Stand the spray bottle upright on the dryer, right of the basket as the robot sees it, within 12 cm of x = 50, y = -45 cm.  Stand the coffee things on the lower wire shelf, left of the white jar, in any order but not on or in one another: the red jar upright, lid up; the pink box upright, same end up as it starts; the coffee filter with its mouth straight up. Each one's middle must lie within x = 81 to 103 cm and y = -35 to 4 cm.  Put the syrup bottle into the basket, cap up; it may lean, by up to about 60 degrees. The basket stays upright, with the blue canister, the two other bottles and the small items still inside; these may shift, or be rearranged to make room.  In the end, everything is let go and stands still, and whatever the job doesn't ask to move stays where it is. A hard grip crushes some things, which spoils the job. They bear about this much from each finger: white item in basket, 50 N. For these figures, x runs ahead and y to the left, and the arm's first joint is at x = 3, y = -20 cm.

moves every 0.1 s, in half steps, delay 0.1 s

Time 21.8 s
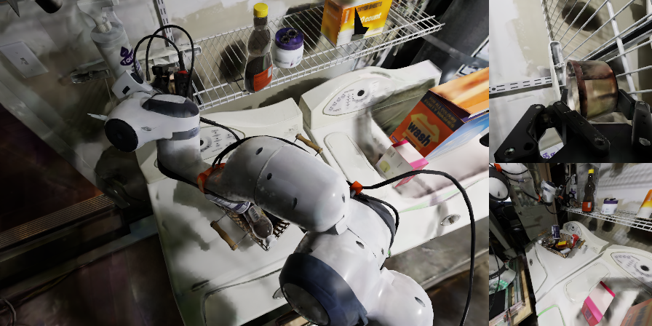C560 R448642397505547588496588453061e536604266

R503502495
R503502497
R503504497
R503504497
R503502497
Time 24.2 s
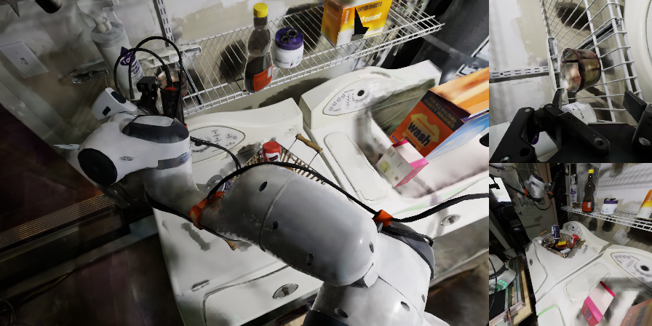C560 R445634372504549587497587451081e540593249

R637574473476542548500
R654588495473546555500
R655590499473546557500
R648590495474546559500
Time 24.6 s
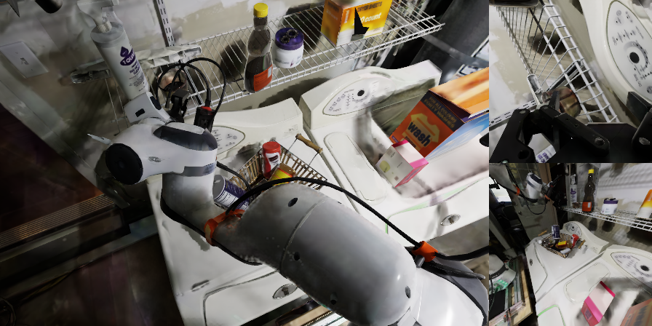C560 R464644367509563577469576443084e545589239

R640588486474546559500
R635586483473546557500
R634584484473546557500
R632584486473546557500
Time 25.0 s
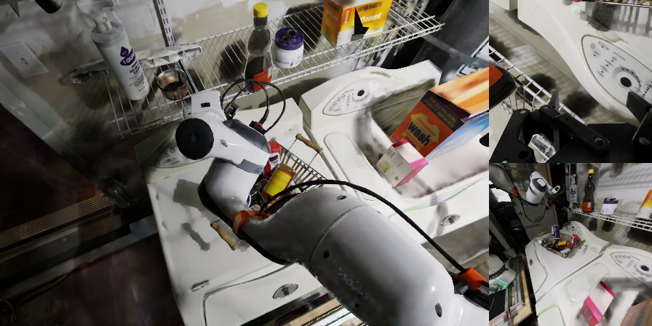C560 R488659368506577564435552444084e550587233

R630586486473544555500
R629586489473540553500
R623584492474538551500
R617582493474536549500
